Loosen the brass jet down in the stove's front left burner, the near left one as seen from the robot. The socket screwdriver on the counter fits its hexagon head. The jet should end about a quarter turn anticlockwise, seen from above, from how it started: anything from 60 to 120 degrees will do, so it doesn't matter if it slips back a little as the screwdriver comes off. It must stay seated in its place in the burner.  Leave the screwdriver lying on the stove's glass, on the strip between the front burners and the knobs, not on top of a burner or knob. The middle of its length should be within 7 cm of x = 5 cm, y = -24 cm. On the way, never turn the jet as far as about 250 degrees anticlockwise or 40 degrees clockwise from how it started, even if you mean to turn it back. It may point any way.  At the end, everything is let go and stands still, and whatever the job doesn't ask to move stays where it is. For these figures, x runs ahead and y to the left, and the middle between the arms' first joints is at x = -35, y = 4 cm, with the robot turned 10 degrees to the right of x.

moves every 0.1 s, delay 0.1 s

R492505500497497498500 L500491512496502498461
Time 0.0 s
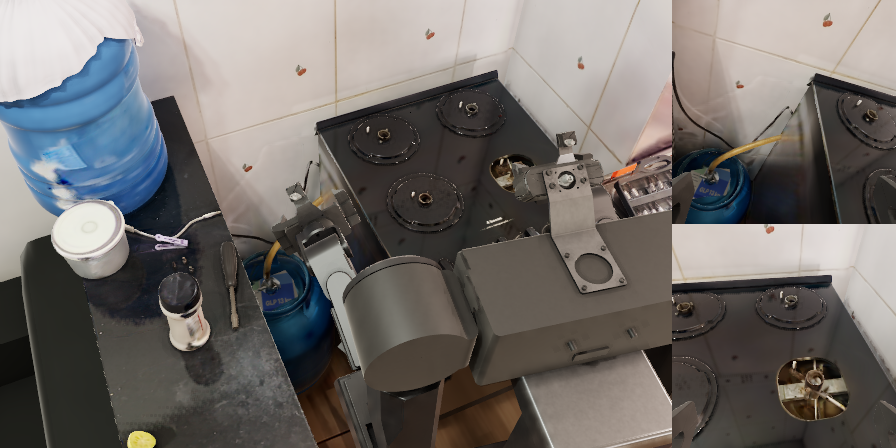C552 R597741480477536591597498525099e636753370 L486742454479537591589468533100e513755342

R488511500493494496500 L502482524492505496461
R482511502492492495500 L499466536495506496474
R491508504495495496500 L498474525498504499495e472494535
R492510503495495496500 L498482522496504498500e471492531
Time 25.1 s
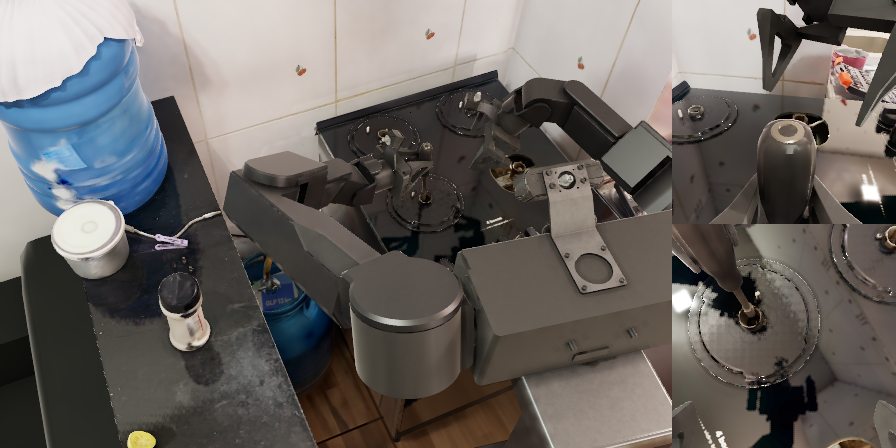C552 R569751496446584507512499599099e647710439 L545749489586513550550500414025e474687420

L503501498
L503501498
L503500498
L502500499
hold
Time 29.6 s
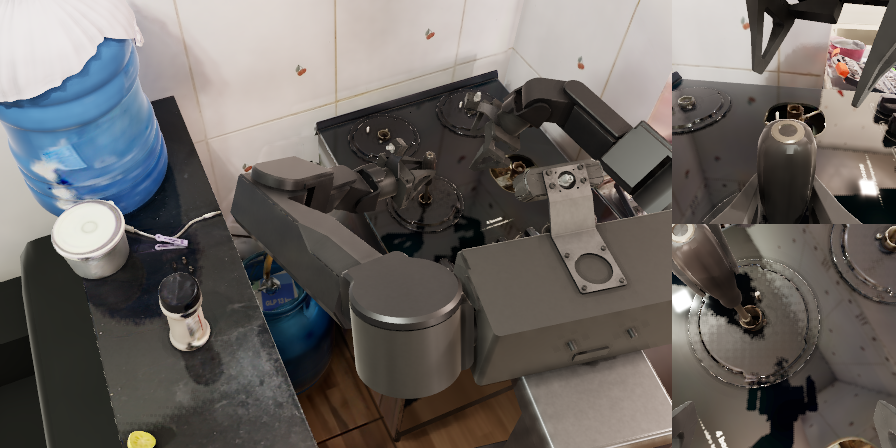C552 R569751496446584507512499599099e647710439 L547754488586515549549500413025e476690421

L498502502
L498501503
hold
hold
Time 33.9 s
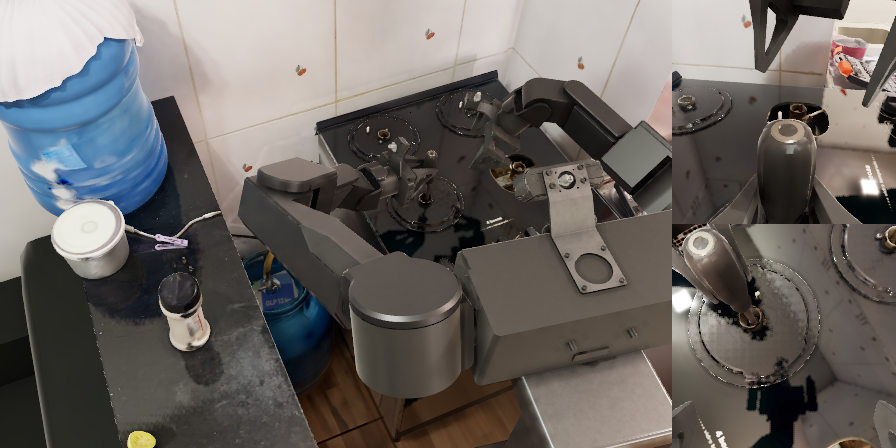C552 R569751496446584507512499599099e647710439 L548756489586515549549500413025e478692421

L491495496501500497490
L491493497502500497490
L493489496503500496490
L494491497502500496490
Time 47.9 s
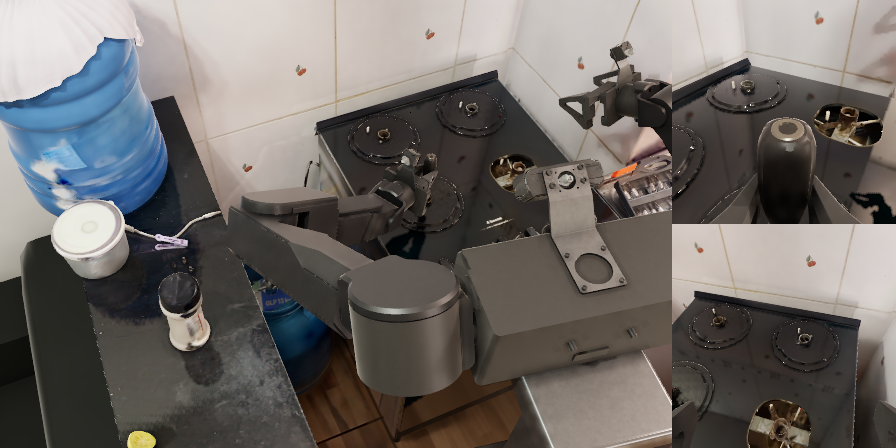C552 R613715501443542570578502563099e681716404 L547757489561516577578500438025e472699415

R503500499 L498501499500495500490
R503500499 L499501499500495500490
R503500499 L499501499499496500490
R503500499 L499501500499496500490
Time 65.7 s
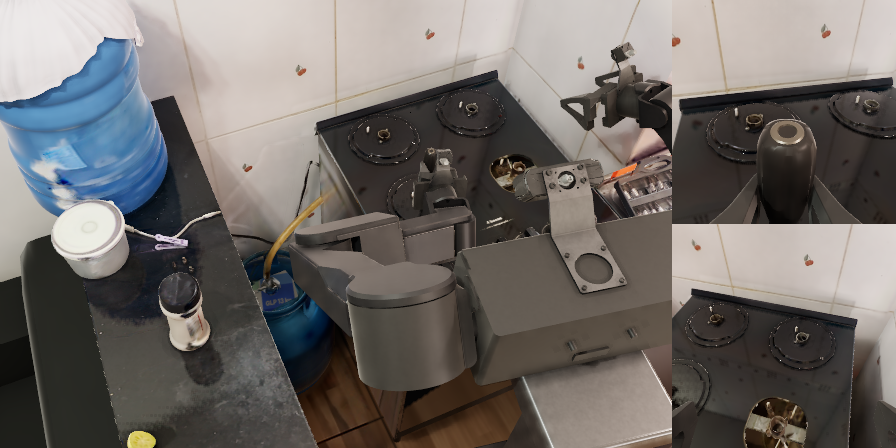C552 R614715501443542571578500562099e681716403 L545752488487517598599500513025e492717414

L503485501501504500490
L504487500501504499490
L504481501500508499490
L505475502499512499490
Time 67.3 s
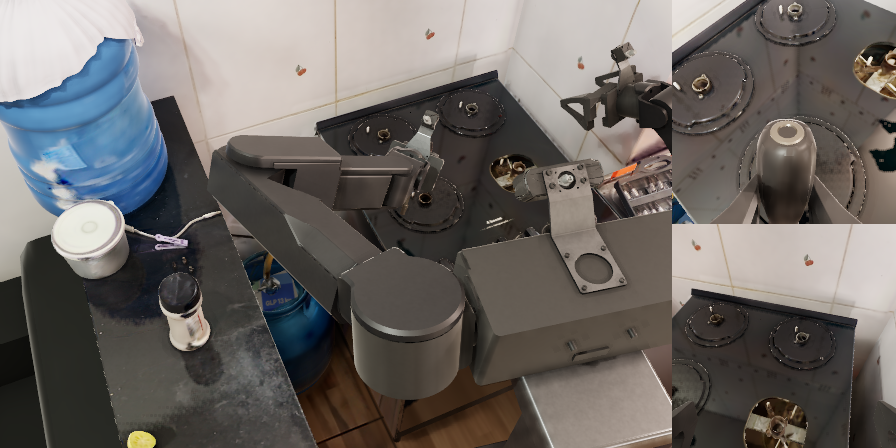C552 R614715501443542571578500562099e681716403 L541745483531564571588509454026e469675420

L496507499489512506490
L496507499488512506490
L497508500490510506490
L498508503493508505490
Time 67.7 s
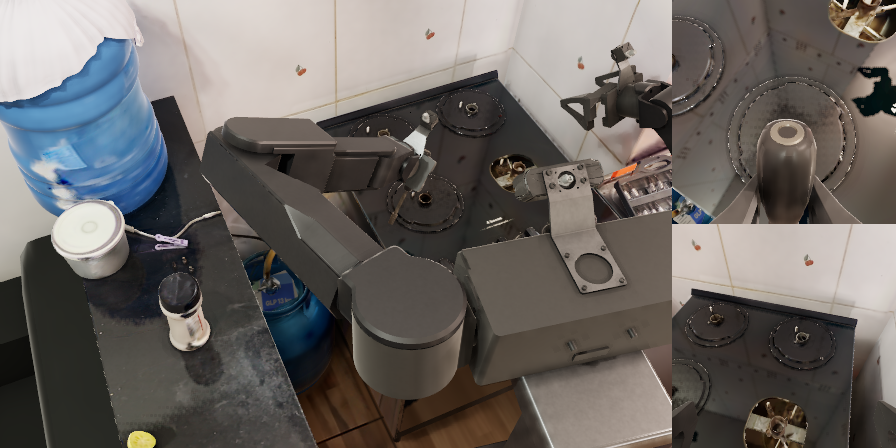C552 R614715501443542571578500562099e681716403 L539748480536576553579505439026e468668421

L503508501495507503490e505503503
L506507500495506502490e505506503
L510506498494508501490
L508509495493508502490
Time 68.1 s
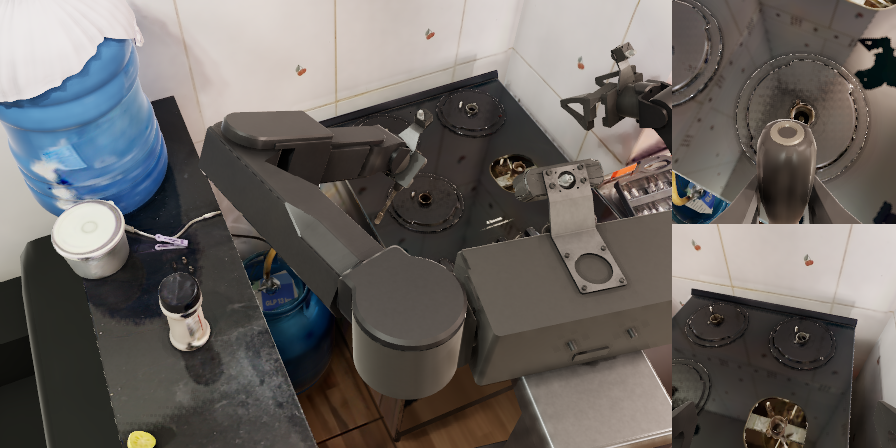C552 R614715501443542571578500562099e681716403 L535750481535584543573505432026e469666421

L508510496492508503490
L511508496494508502490
L512503500498505501490e507506504
L512500500500503500490e504506502
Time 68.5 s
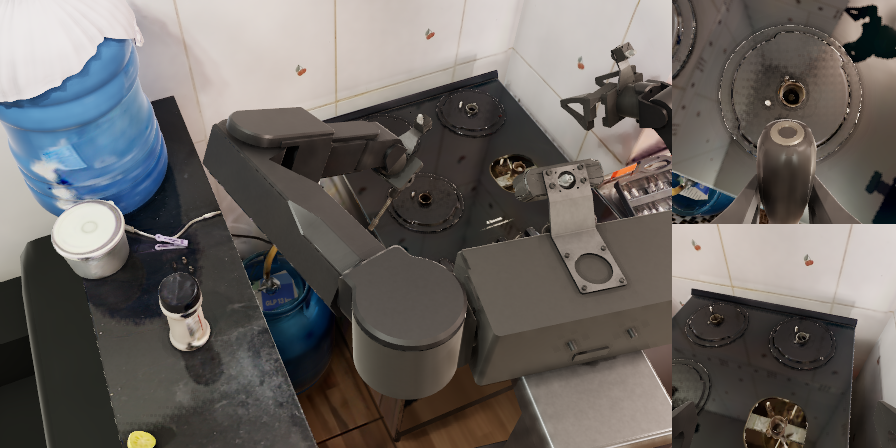C552 R614715501443542571578500562099e681716403 L533754479534589532568501427025e470666422

L514499499500502498490
L513504495498503499490
L512505495499503499490
L510504496
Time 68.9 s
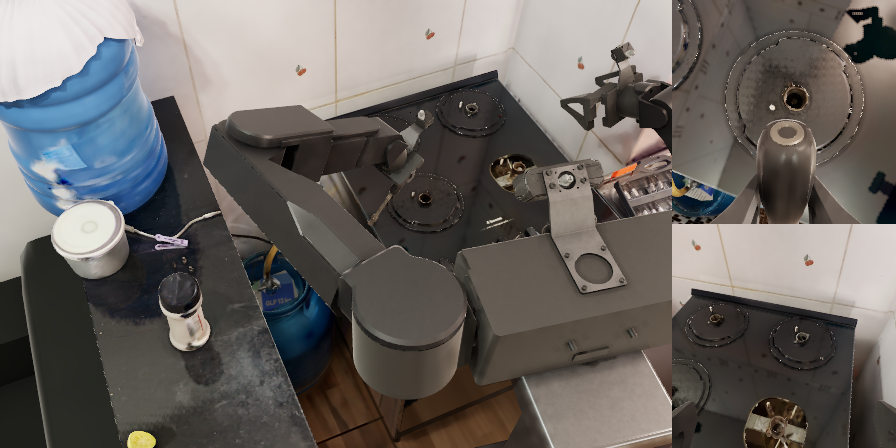C552 R614715501443542571578500562099e681716403 L534752481534588533567501426025e470666422

L509503496
L505500498
L503500499
hold
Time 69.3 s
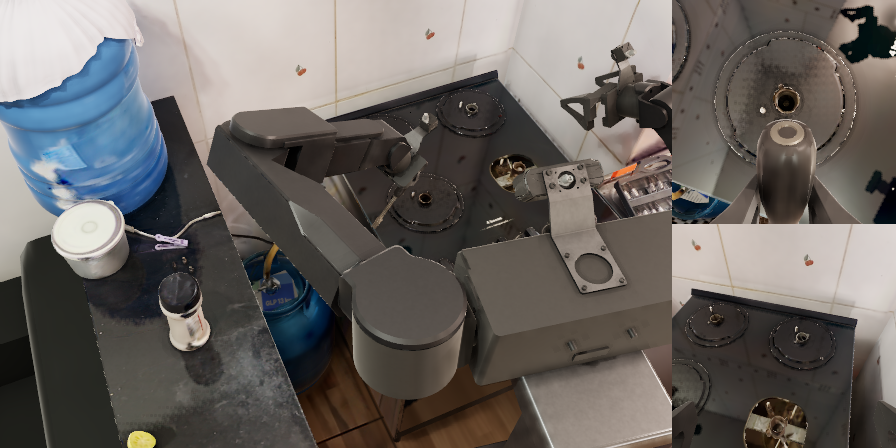C552 R614715501443542571578500562099e681716403 L536753480535588531566500425025e471667422

hold
L504493502505500493490
L507486505510500487490
L504485503511499485490
L496488503511498486490
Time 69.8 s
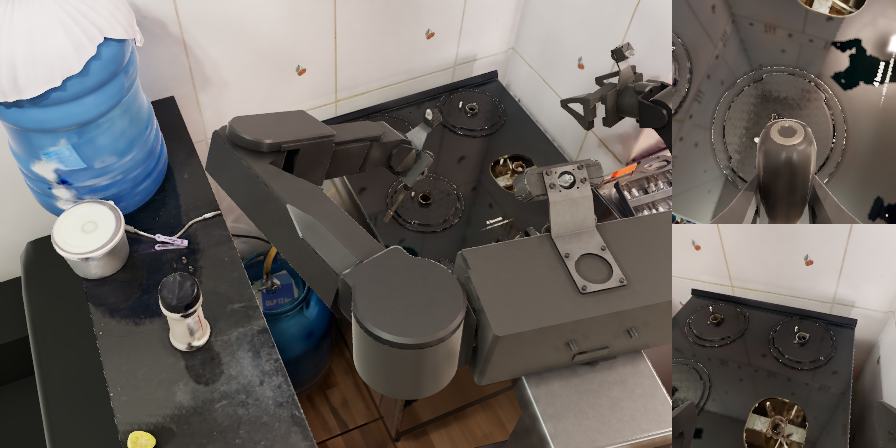C552 R614715501443542571578500562099e681716403 L540750482545580540565501424025e469669421

L497489502511499486490
L500489502511499486490
L501491503511499486490
L500492504511499486490
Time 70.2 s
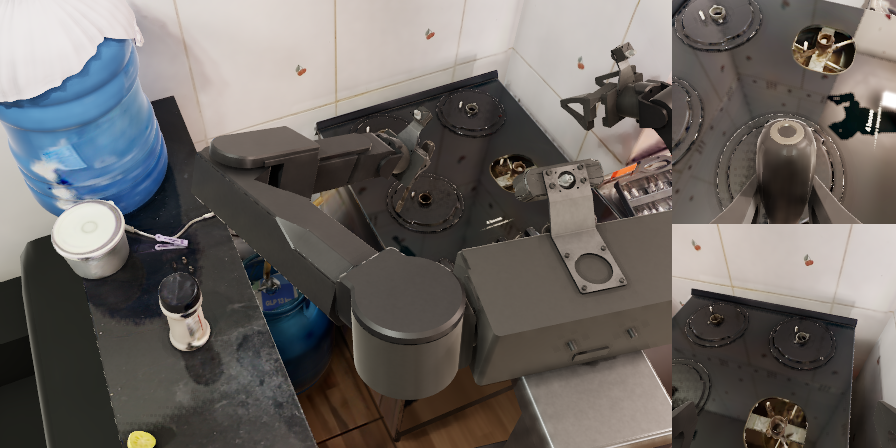C552 R614715501443542571578500562099e681716403 L542745484558563551565501424025e464673417

L498495504511499486490
L496496506511498486490
L493497508511497486490
L493495509511497487490
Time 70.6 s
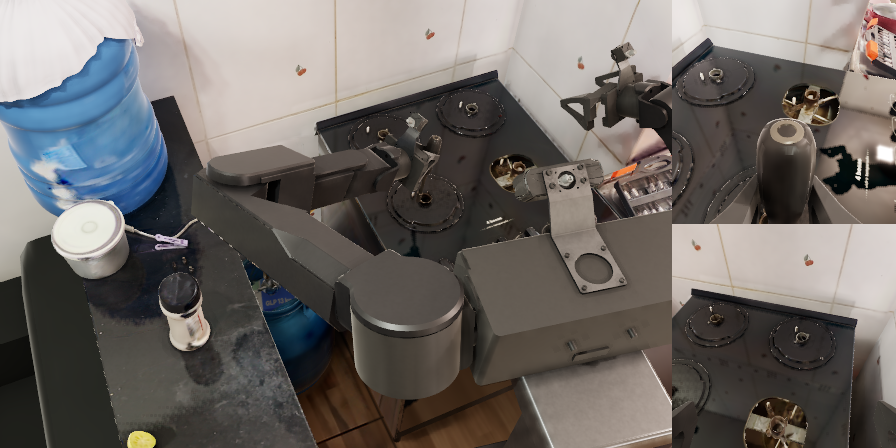C552 R614715501443542571578500562099e681716403 L546741484571539559564500423025e462680415

L494493509511497487490
L495491509511497487490
L495497507506498492490
L497501504
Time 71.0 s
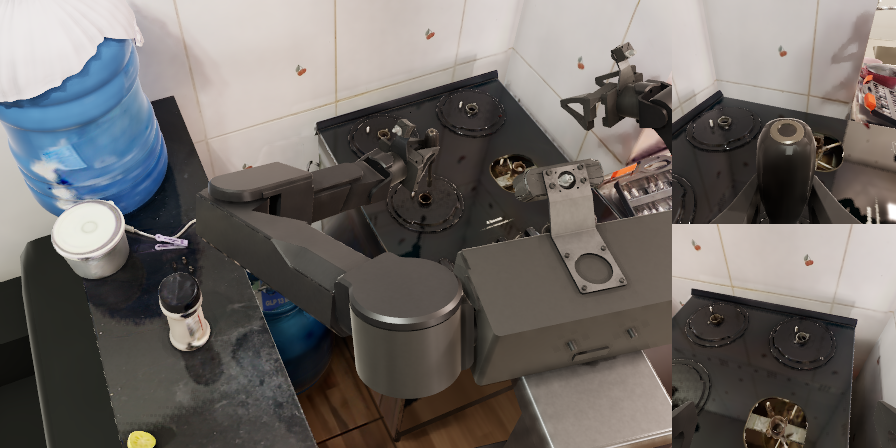C552 R614715501443542571578500562099e681716403 L546738487575513565566500425025e462687413

L499499503
L499498502
L499498502
L499498502
L499498502
L499499501
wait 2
Le504487508
Le510476515
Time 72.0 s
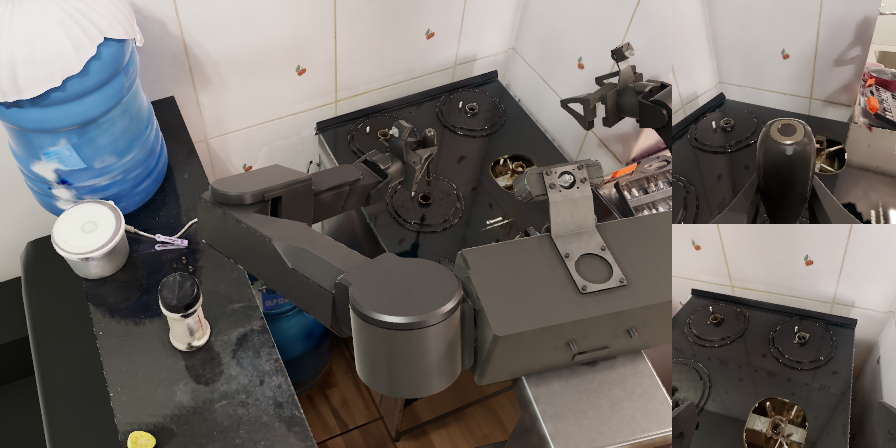C552 R614715501443542571578500562099e681716403 L545738488575512566566500425025e463688412

L501501499500501503490e515467520
L501496501e517467520
Le521467520
L499502498e519473517
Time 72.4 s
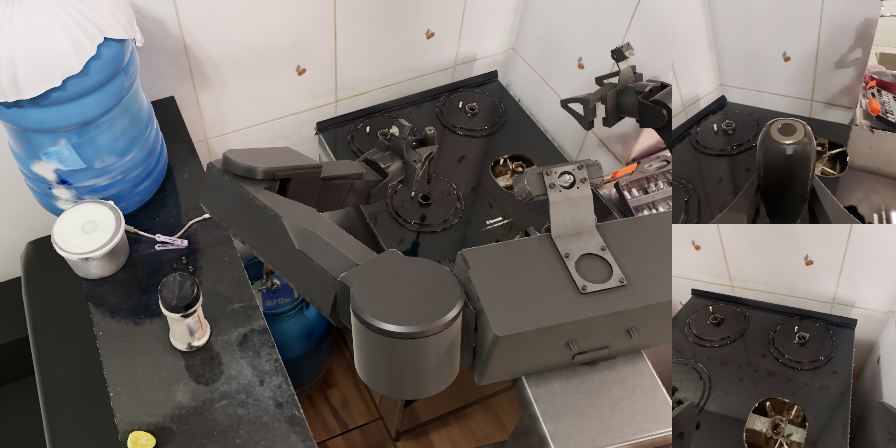C552 R614715501443542571578500562099e681716403 L546738488575511566566499425025e467679418

L497502499
L494498502
L495498503
L497499502
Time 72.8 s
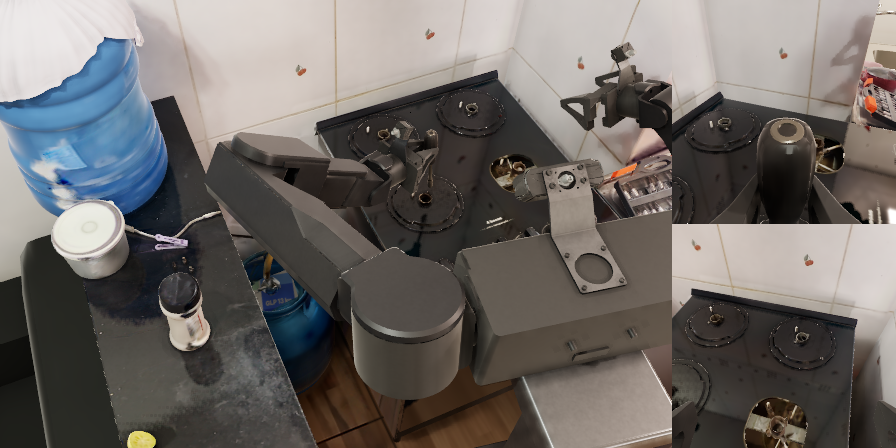C552 R614715501443542571578500562099e681716403 L546738487575512565566499425025e470675421

hold
hold
hold
R491506500498494496500 L499498501501493501490
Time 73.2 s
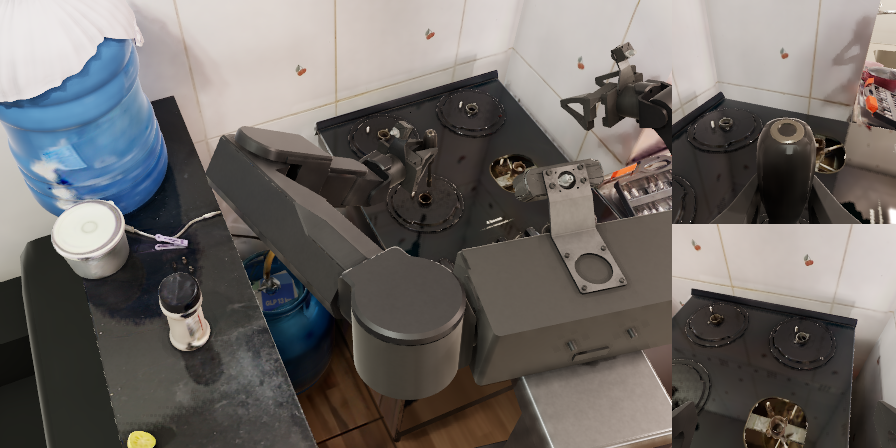C552 R614715501443542571578500562099e681716404 L546738487575512565566500425025e471674422

R481513499496488492500 L500498500501486501490
R479515503495487491500 L506507493499493499490e491521491
R482514505494488491500 L508517490498500497490e492531490
R481515505494487491500 L496529495497498497490
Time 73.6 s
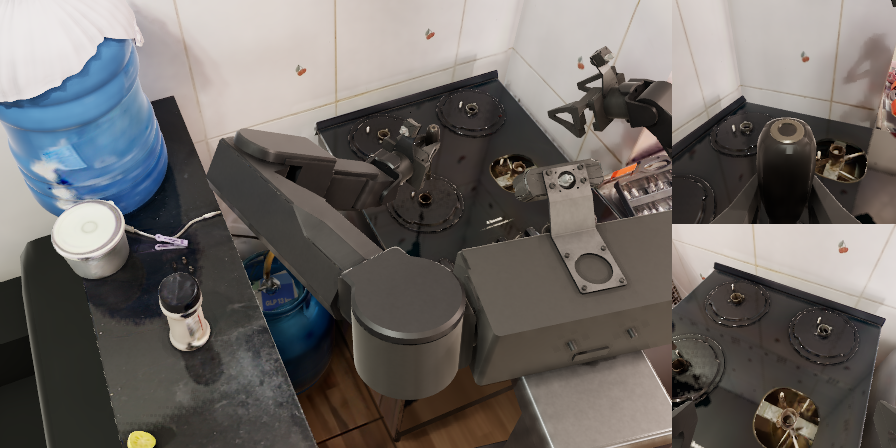C552 R607720499438552559567495574099e680714409 L548737488568511573573503432025e471675422

R477515504494486493500 L486535500498497501490
R476515504493487493500 L489520503
R472516503493487494500 L493511501e493516491
R468515502493485494500 L499508497e492516490
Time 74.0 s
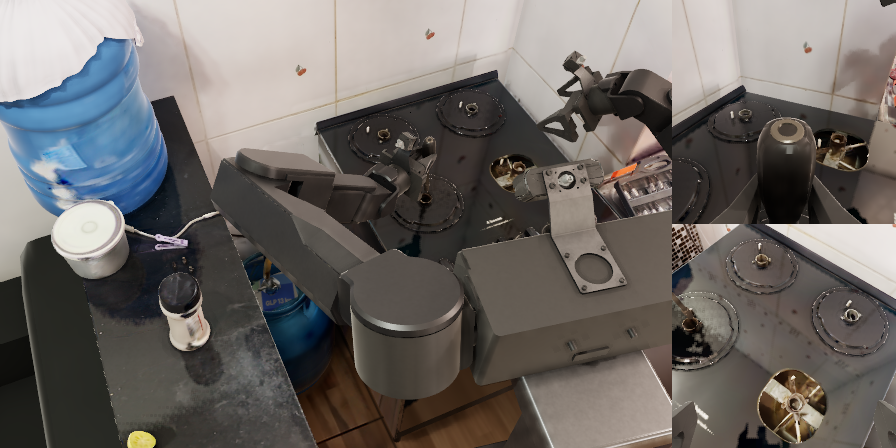C552 R601726499438565543550491586099e676709418 L546744488567512574574503433025e471683420

R470515502492485494500 L496507498498498497490
R471514503493486494500 L490507499498498499490
R471514503493487494500 L490505500
R469516501493486493500 L492505500
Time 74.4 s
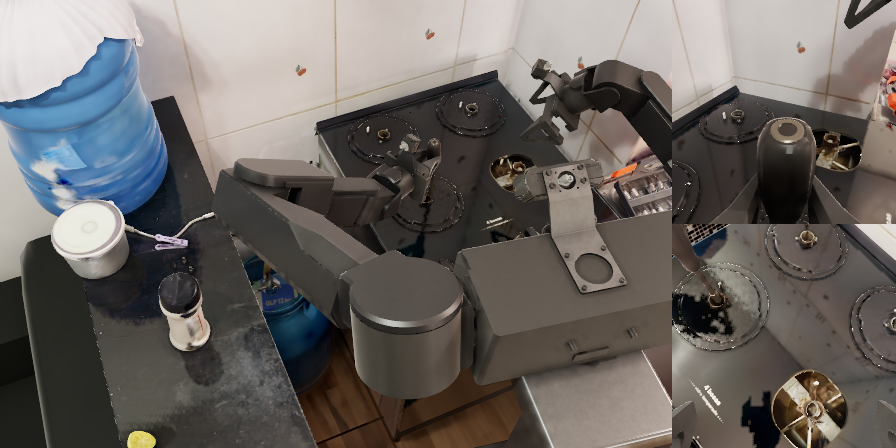C552 R593732499439575527533492594099e669707427 L548744487568511573573502432025e470686419

R468515501493486493500 L496504500
R466518500494490496500 L500502499e496507495
R467519500496495499500 Le496507495
R474519498497497499500
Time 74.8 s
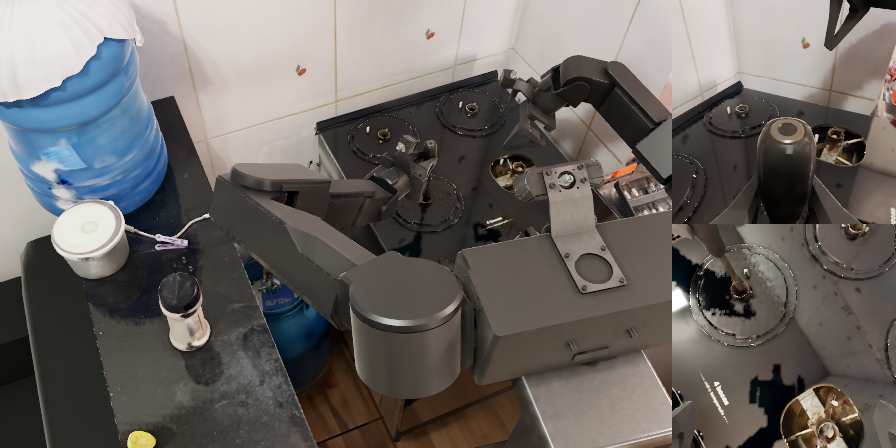C552 R582740498445583510514498599099e658704437 L546746488567512574574501433025e469687418

R480519498499498498500
R483516499
R483514498
R485515497
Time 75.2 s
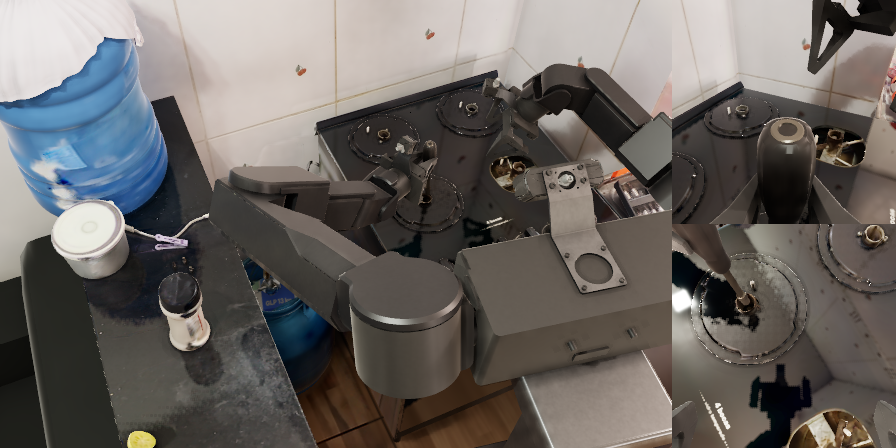C552 R575744498445583508512499599099e653706439 L546746487566512574574500433025e468688417

R487515496
R489513497
R489511497
R489511497
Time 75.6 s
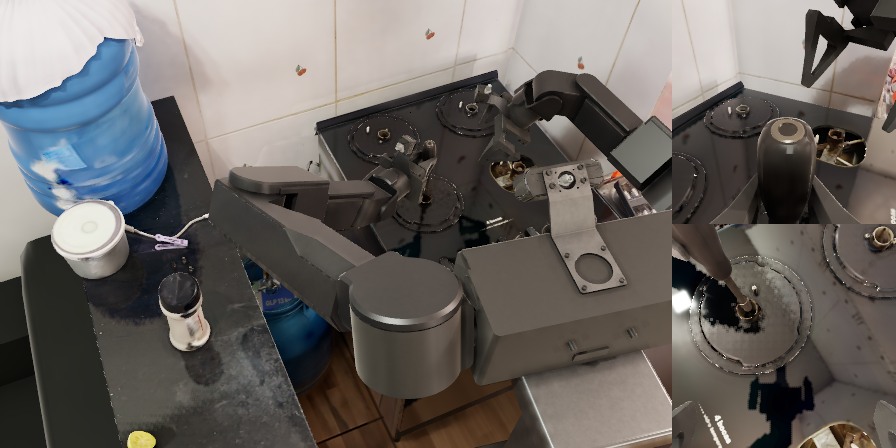C552 R572747497445583508512499599099e650708439 L546746488566512574574501433025e468688417

R489511497
R490511497
R492509498
R494507498
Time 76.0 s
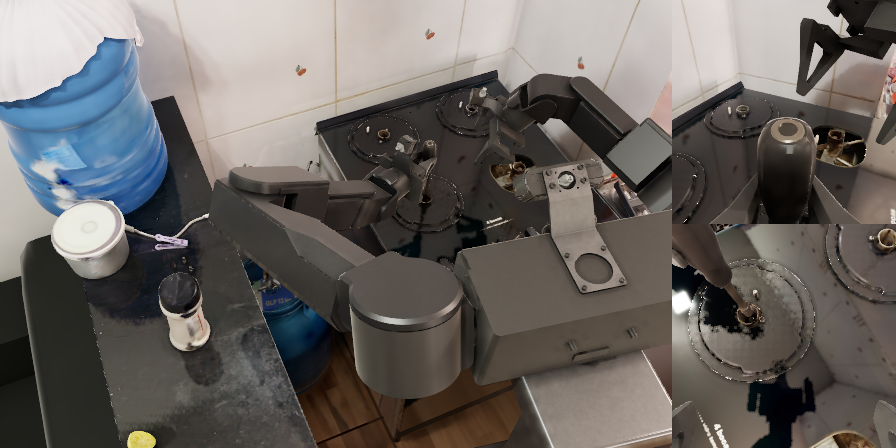C552 R570749497445583508512499599099e649709439 L546746488566512574574501433025e468688417

R495506498
R495506498
R495506498
R495505498
R495504498
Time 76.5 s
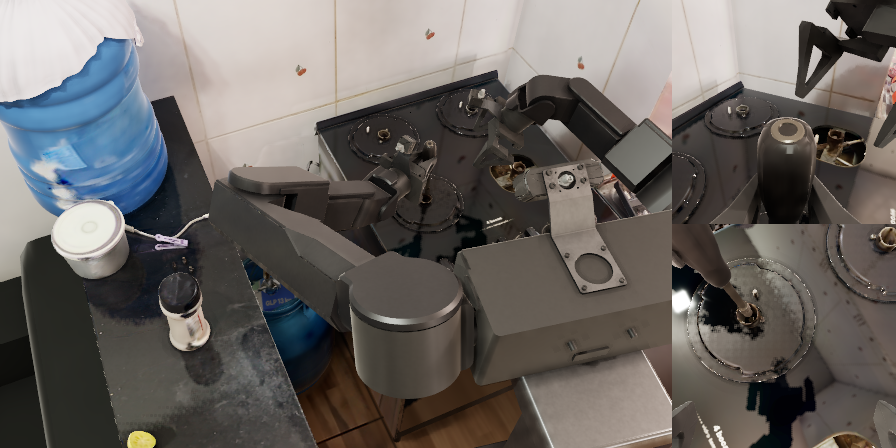C552 R570750497445583508512499599099e649709439 L546746488566512574574500433025e468688417

R498503499
hold
hold
hold
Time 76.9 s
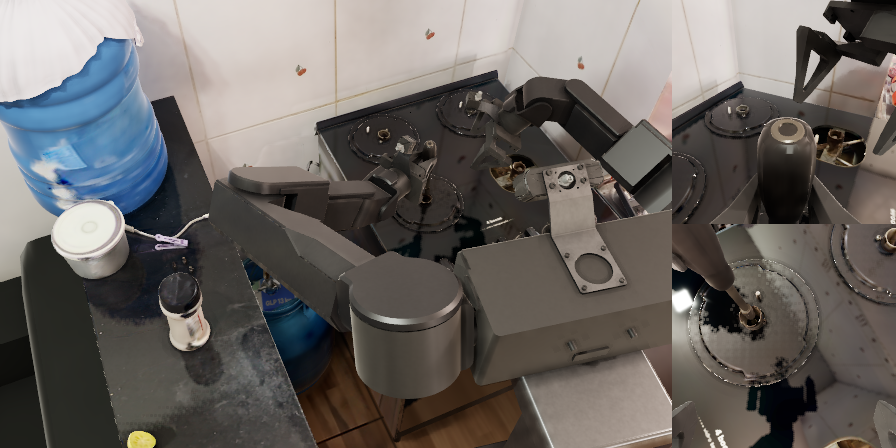C552 R569751496445583507512499599099e648710439 L546746488566512574574500433025e468688417

hold
L499501498
L497502496499500501490
L497503497
L500502497
L503503498
L503504498
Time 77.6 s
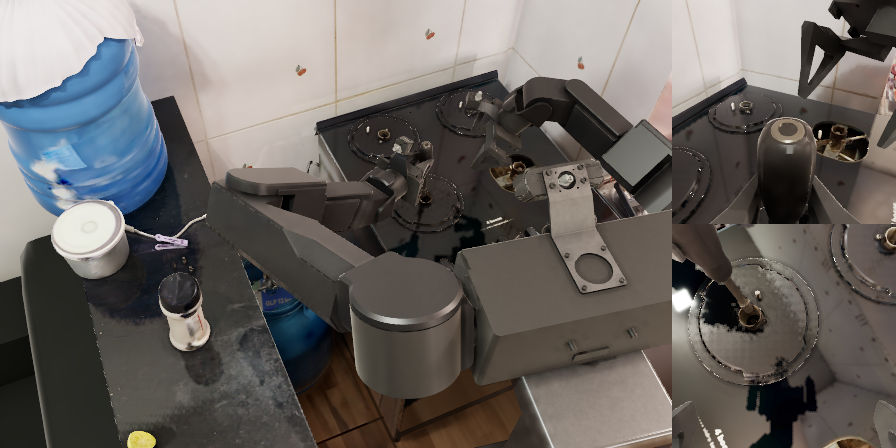C552 R569751496445583507512499599099e648710439 L544746487566513574575501434025e467688416

L503505498
L504505498
L503505499
L503506500
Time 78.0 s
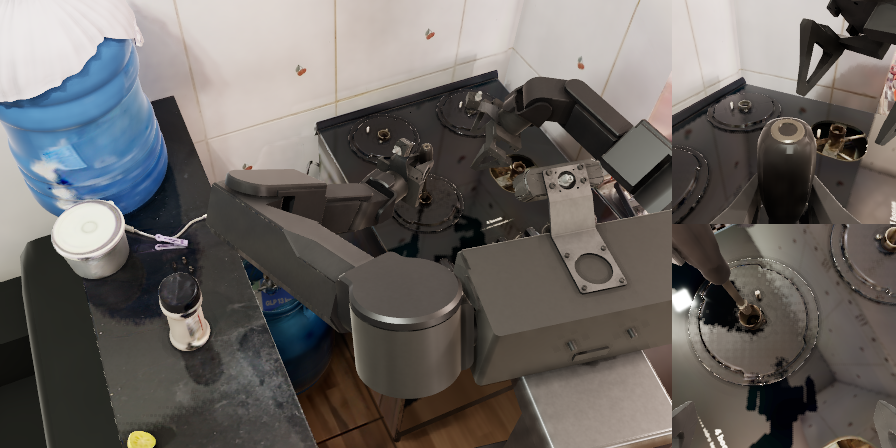C552 R569751496445583507512499599099e648710439 L544747487566512574575500434025e467688416

L503507500
L504507499
L506507499
L506509499
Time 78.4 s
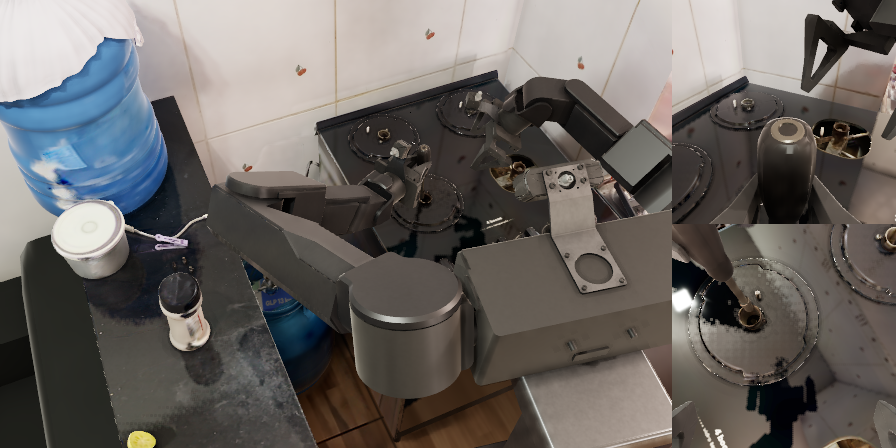C552 R569751496445583507512499599099e648710439 L543748487565512575575501434025e468689416

L507512498
L507514496
L506514496
L506517495
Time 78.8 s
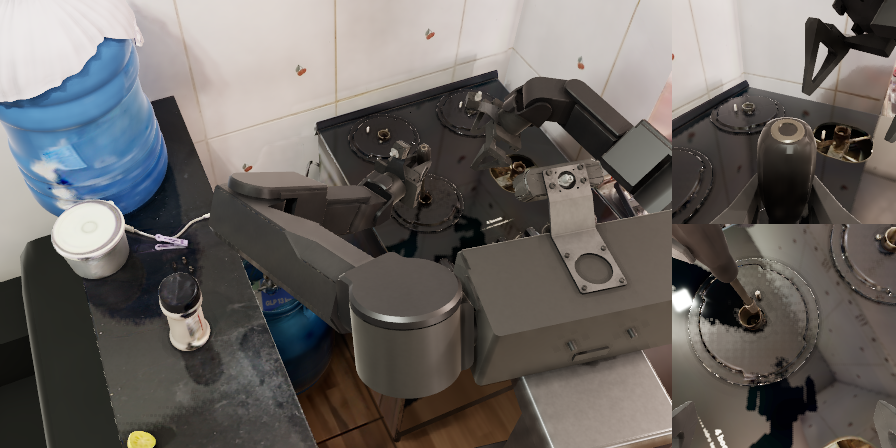C552 R569751496445583507512499599099e648710439 L543748488566510575575501434025e468690416

L506520495
L505522494497500502490
L505523493497500502490e506514498
L504523492496501502490
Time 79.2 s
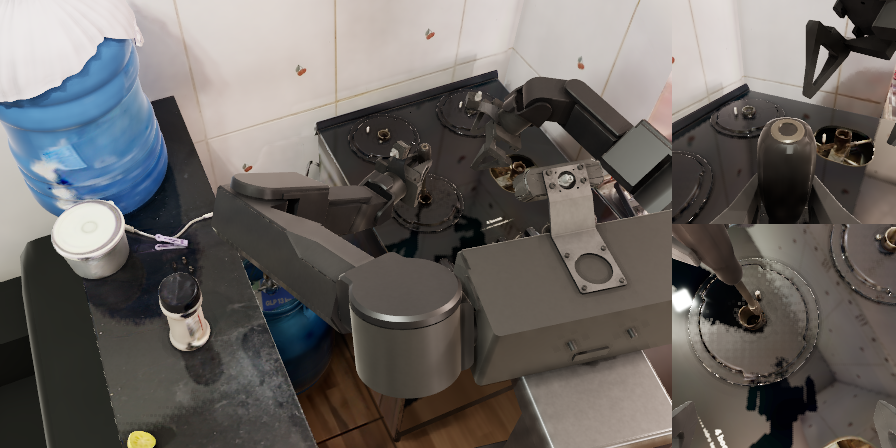C552 R569751496445583507512499599099e648710439 L544748489566508575575502434025e469691416

L503523492495501502490
L503523492495501503490
L503523491496500503490
L503523491496501503490
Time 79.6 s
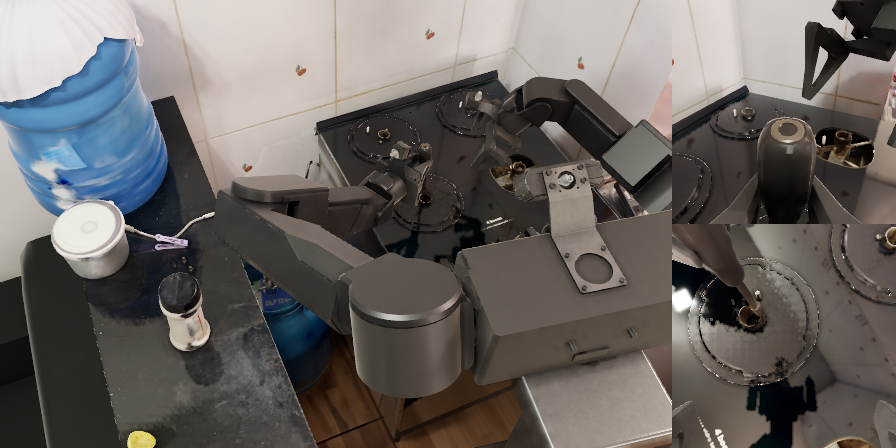C552 R569751496445583507512499599099e648710439 L544748489566507575575501434025e469692416

L503523491495501503490
L503523491495501503490
L503523491495500503490
L503523491495501503490
L503523490496501503490
L503523491496501503490
L503523491495501503490
L502523491495500503490
L500500500500500500490
L500500500
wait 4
L500498500
L501494500
L501491500
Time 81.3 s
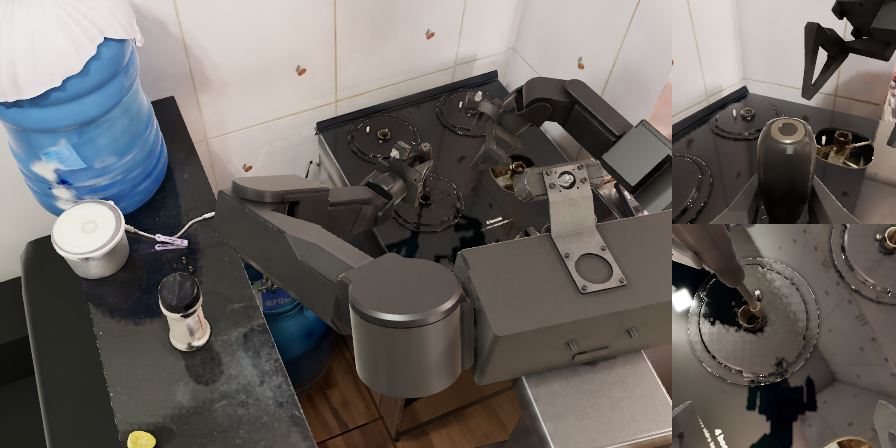C552 R569751496445583507512499599099e648710439 L544748489566507575575502434025e469692416

L500488499
L500484498499500501490
L501480498499500501490
L504477496499501500490
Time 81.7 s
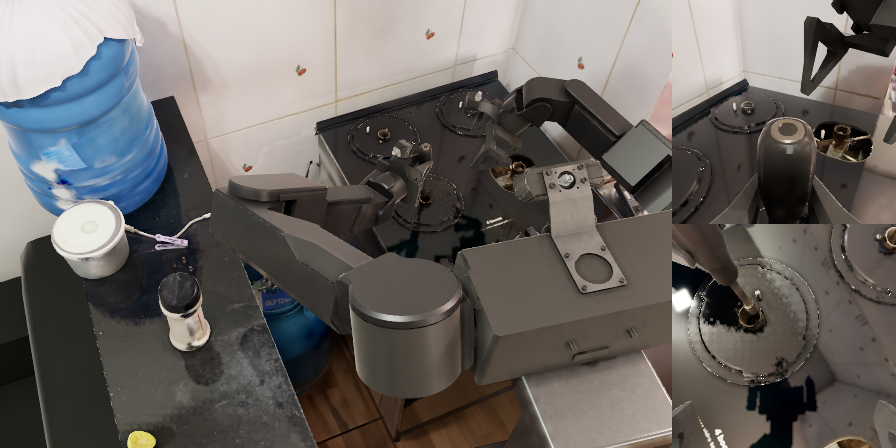C552 R569751496445583507512499599099e648710439 L544747488565511575575501434025e468690416

L506479495498501501490
L504488497
L503494499
L501499500
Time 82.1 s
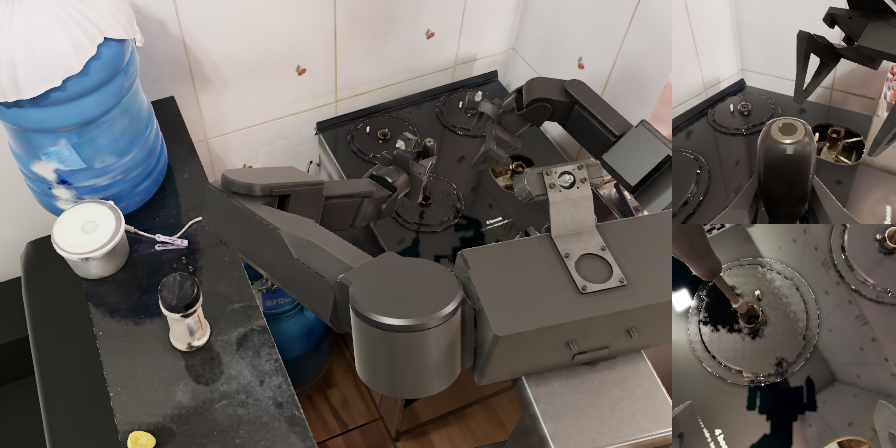C552 R569751496445583507512499599099e648710439 L545744486565514574575501434025e466687415

L501502501
L502504501
L501505502
L502507500
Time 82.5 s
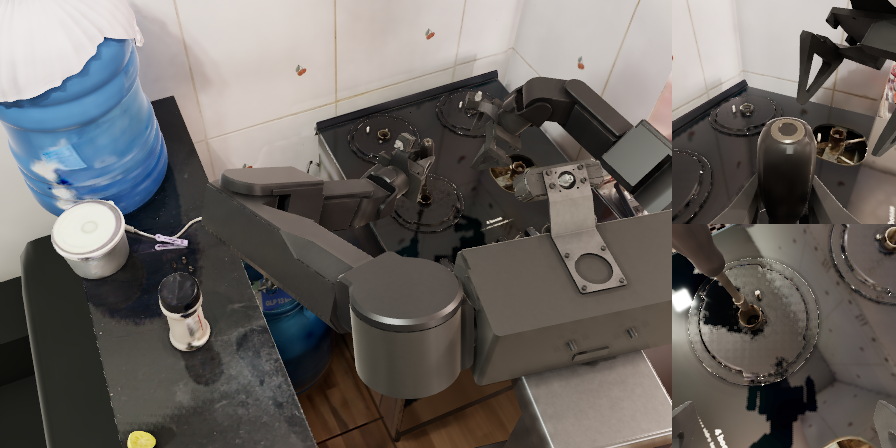C552 R569751496445583507512499599099e648710439 L544744487565514575575501434025e466687415

L505508498
L506507498
L508503499
L508500499
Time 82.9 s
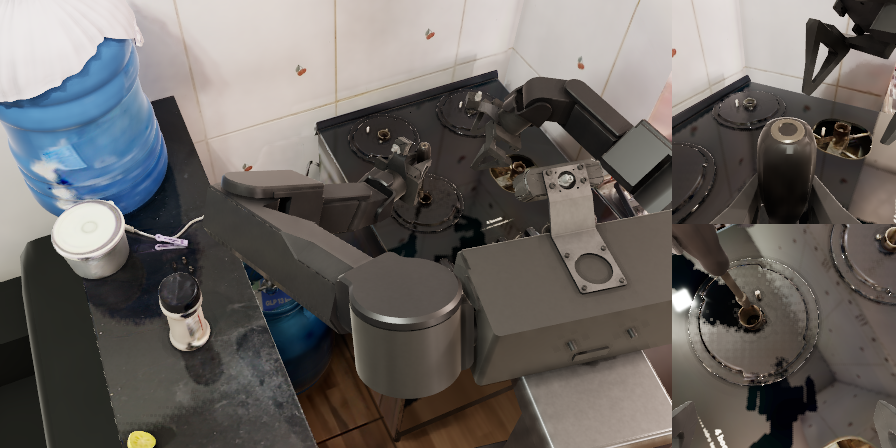C552 R569751496445583507512499599099e648710439 L543747487564514575576501435025e466688415

L507499499
L507499499
L507499499
L506499499
L503500499
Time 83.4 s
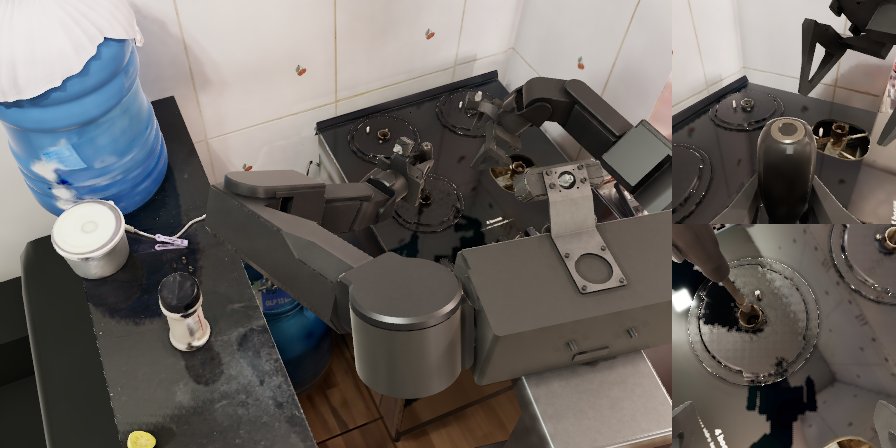C552 R569751496445583507512499599099e648710439 L544747487565514575575501434025e467689416

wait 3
L501501500
L501503500
L501504500
L501505500
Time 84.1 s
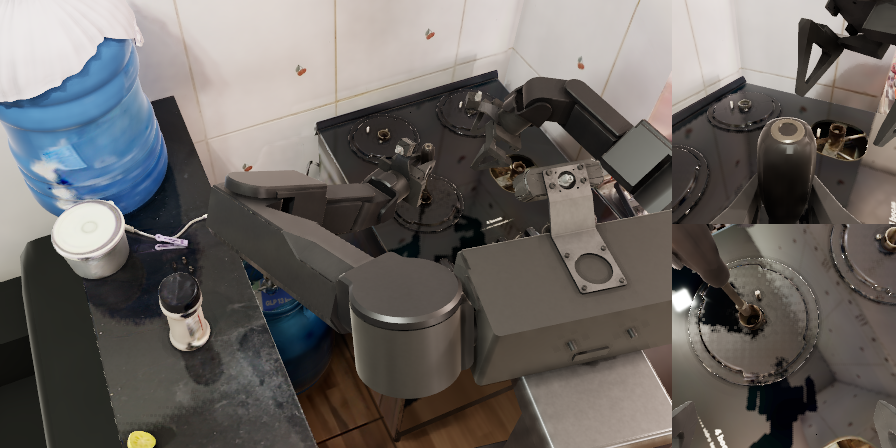C552 R569751496445583507512499599099e648710439 L545747487565513574575501434025e467689416

L500504500
L500504500
L500505500
L500506500
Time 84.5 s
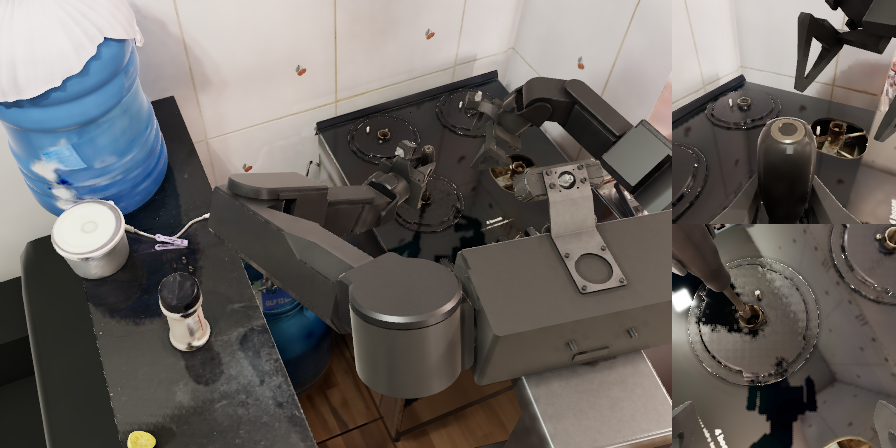C552 R569751496445583507512499599099e648710439 L545748487565513575575501434025e468690416

L500506500
L499506500
L499504500
L499503500
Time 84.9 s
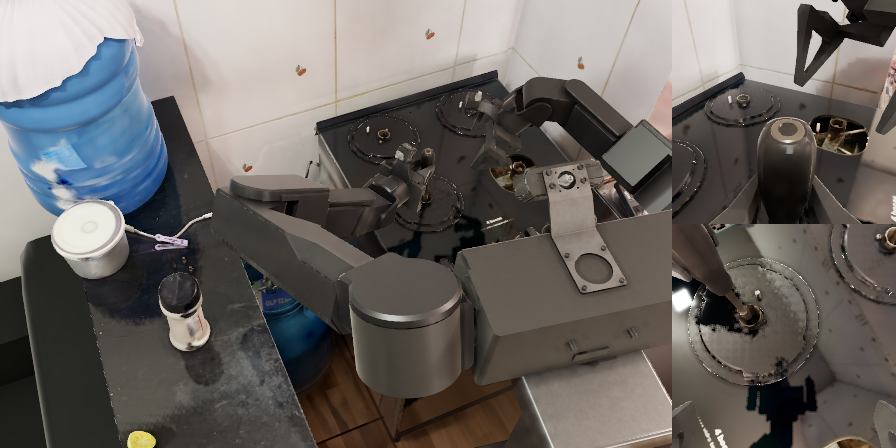C552 R569751496445583507512499599099e648710439 L545750486565513574575501434025e469691416

hold
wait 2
L501502501
L502503501
L502504501
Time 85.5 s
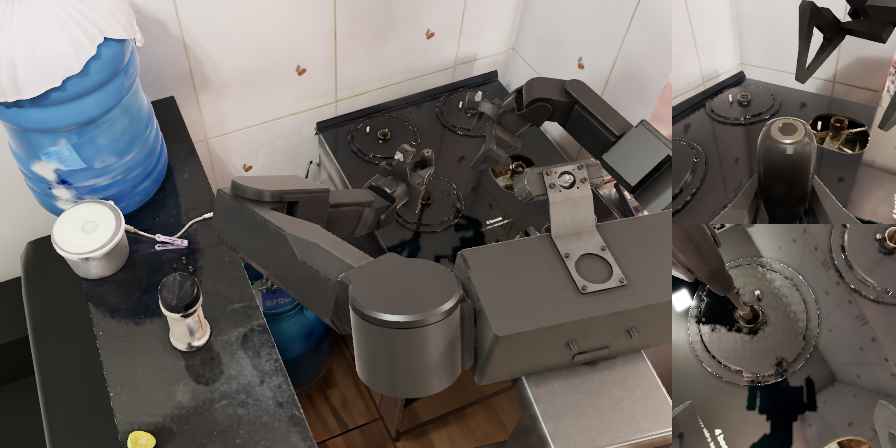C552 R569751496445583507512499599099e648710439 L545751487565513575575501434025e469691416

L501504500
L499505500
L499506500
L500506501
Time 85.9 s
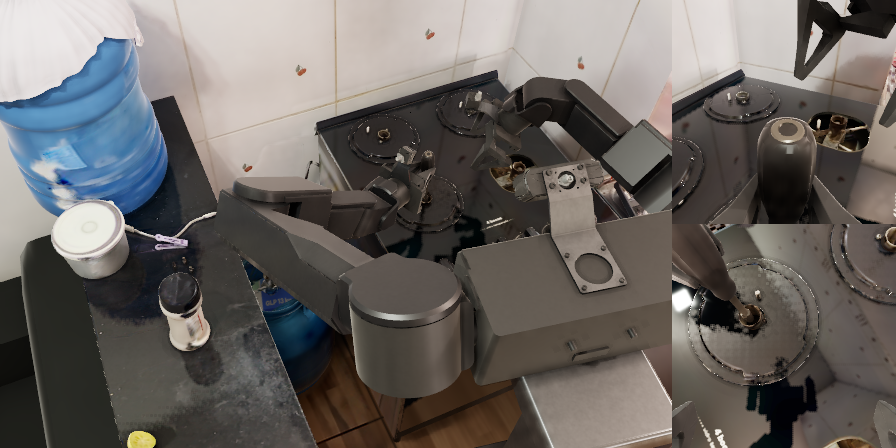C552 R569751496445583507512499599099e648710439 L546752487565513574575501434025e470692416

L500506500
L500505500
L499505501
L499504501
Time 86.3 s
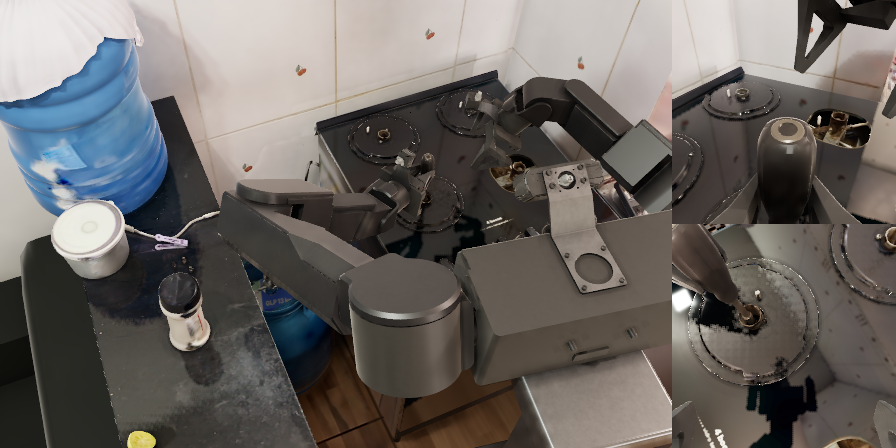C552 R569751496445583507512499599099e648710439 L546755487565513574575501434025e471694416

L500501500
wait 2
L500501500
L499502500
L499503500
L499503500
